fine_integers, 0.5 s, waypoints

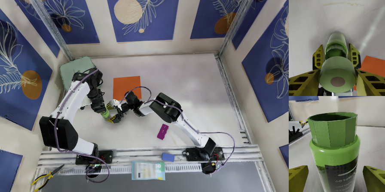R 244 247 33, -34 94 -9, 94 33 -6, 74. L 247 259 147, -1 0 -100, 95 32 -1, 45. Camera -161 -7 925, 51 2 -86, -2 -100 -4
24414,24704,3314,-10429,-13947,-8714,7406,24685,25874,14675,-18296,-25453,147,4535

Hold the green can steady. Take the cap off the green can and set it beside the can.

27126,14415,6043,-13451,-12374,-8582,7044,24482,22669,14645,-21797,-22529,166,0
